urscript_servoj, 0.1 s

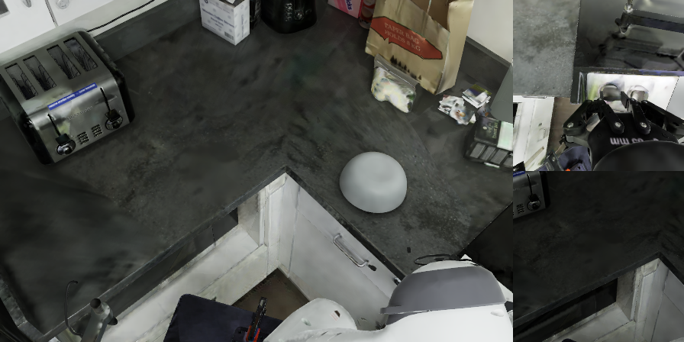R joints 58 -21 -124 -144 -157 181 -64, 267 -337 24, 42 -27 -87, -54 -84 0, 44. Camera -195 -4 1112, 54 15 -83, 26 -97 0
servoj([1.0051, -0.3719, -2.1699, -2.5101, -2.7442, 3.1540, -1.1087])
rq_move(127)

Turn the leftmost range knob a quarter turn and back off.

servoj([0.9457, -0.4099, -2.1575, -2.5386, -2.6414, 3.1109, -1.0023])
rq_move(245)
